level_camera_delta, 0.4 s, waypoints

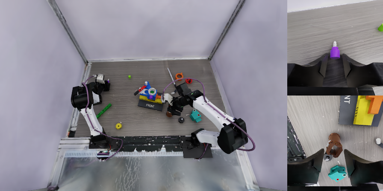R 172 853 361, -49 87 9, 17 -1 99, 59. L -342 937 646, 22 26 94, 97 0 -23, 44. Camera 956, -3 87 49, 100 3 0

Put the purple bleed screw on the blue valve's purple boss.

R492515503499500500501 L499499503501498501501
